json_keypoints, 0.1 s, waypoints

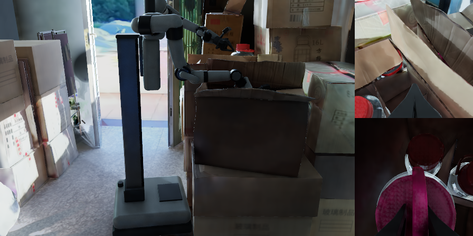R 626 -203 821, 64 -6 -77, -11 -99 -1, 20. L 540 115 1104, 65 -64 -41, -70 -71 0, 0. Base. Camera -61 -1779 1370, 13 93 -34, 99 -13 0
{"right": {"points": [549.8, -196.2, 913.8, 628.4, -183.4, 821.7, 623.9, -223.6, 821.2]}, "left": {"points": [461.8, 191.7, 1153.7, 532.9, 108.0, 1104.3, 546.9, 122.3, 1104.4]}, "base": [0.0, 0.0, 0.000]}

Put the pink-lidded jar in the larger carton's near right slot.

{"right": {"points": [549.4, -196.7, 913.4, 627.1, -193.1, 821.5, 624.9, -213.0, 821.1]}, "left": {"points": [461.3, 191.4, 1153.8, 532.9, 108.3, 1103.9, 546.8, 122.7, 1103.9]}}
